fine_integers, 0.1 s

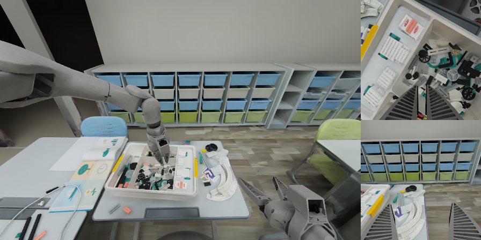R 334 -254 213, 92 1 -38, 2 -100 0, 119. L 505 117 107, 2 -10 -100, -47 88 -9, 15. Base. Camera 45 26 666, 84 1 -55, 1 -100 0
33434,-25386,21310,-26044,-201,-17403,11922,50466,11743,10715,7657,-30340,1541,1506,0,0,0

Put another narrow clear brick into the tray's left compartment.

33449,-25384,21292,-26057,-200,-17384,11919,49900,11101,9889,6927,-30483,1356,1440,-3,1,-6
